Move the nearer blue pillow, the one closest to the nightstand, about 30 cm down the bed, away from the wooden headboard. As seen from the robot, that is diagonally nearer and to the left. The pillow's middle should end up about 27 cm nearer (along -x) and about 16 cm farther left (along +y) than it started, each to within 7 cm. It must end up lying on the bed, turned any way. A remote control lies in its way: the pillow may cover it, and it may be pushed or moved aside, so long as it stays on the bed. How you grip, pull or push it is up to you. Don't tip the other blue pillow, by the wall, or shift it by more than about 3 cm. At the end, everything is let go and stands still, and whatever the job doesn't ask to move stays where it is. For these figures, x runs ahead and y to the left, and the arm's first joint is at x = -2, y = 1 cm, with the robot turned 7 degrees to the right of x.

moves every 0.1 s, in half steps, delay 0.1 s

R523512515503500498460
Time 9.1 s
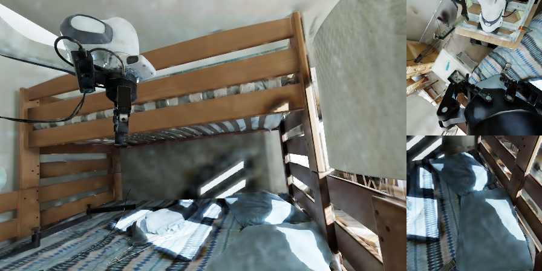C494 R452494350504598480451519585087e344437309

R547524531505500494460
R567536545507498493460
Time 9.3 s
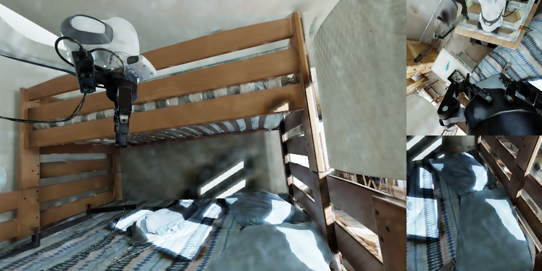C494 R454494351505598481451519585075e345436309

R576544551509500491460
R580546556510500493460
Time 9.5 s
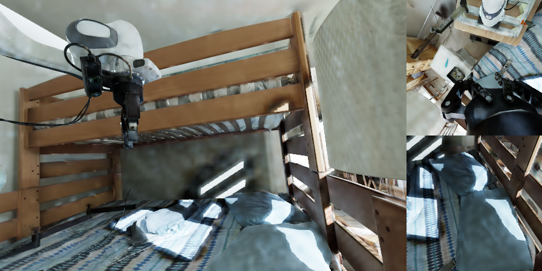C494 R461498355509598484450518585052e349434311

R561536547508502494460
R561534547508502494460
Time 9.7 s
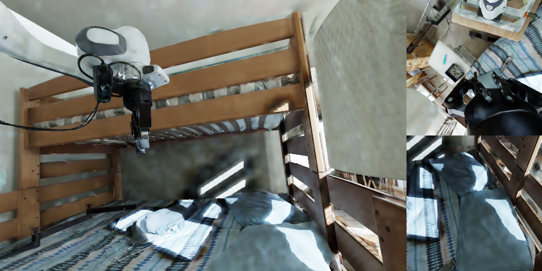C494 R465501357510598485450518585038e352433312

R563532550510502493461
R571534555510502490471
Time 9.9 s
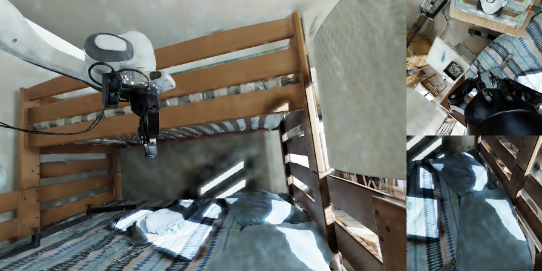C494 R470504361512598488450517585015e356431313

R558528547508502494480
R561530547508504494489
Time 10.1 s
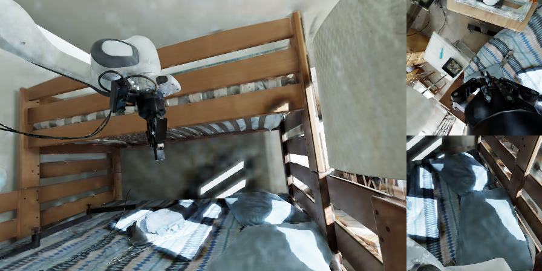C494 R474506364514598489450516585002e359430314

R568532550508504494500
R577532556510502493500
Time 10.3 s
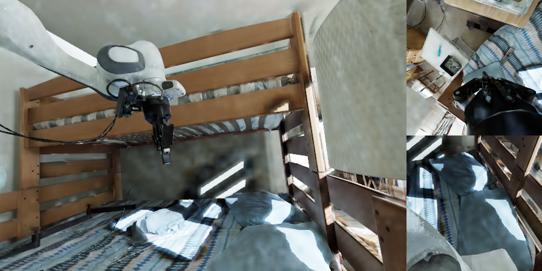C494 R479509367516598492450515585000e364428316

R567526545508502494500
R570528546508502494500
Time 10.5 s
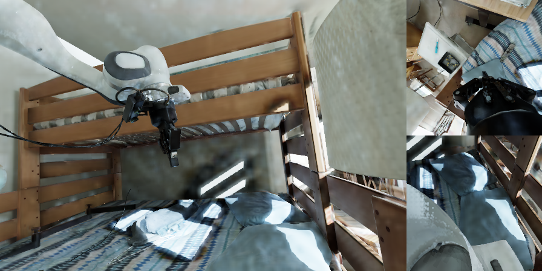C494 R483512371517598494450514585000e368427317

R575528547509504491500
R582532552509502491500
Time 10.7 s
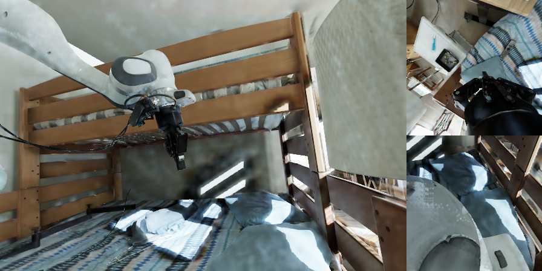C494 R486514373519598496450513586000e371426319

R568526543507502493500
R572530542505502494500
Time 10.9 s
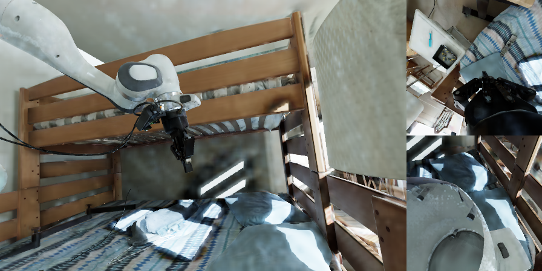C494 R491517377521598498450512586000e375426320

R576532544506502491500
R584536548507502490500
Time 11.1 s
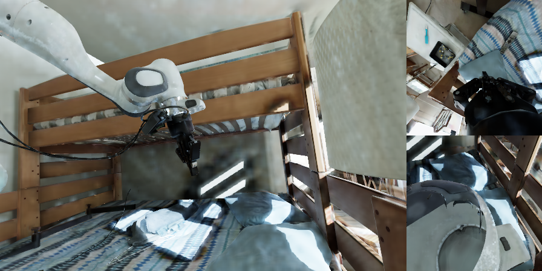C494 R495519379522598500450511586000e380425322

R571528537504502492500
R574532538504502492500
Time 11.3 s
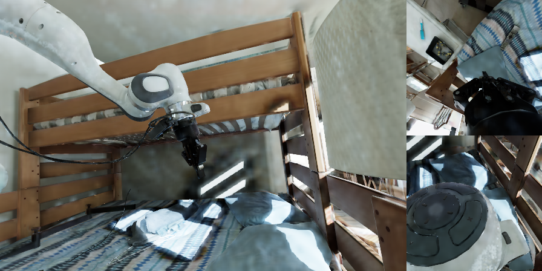C494 R499522383524597502450510586000e385425324

R579532542506502491500
R585536547506502488500
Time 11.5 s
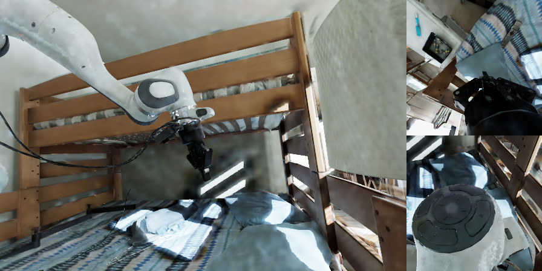C494 R504525385526597504451510586000e390425325

R572532539506502491500
R574536541504502492500
